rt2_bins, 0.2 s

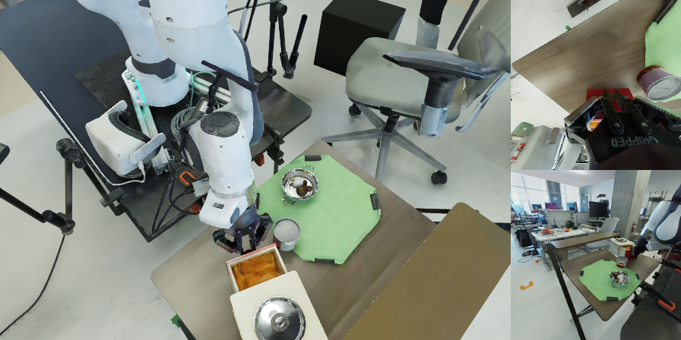R 528 -121 55, 32 -11 -94, 34 94 1, 24. Camera 760 -299 810, -43 37 -82, 65 76 0

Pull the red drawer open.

0 124 130 128 128 128 128 255
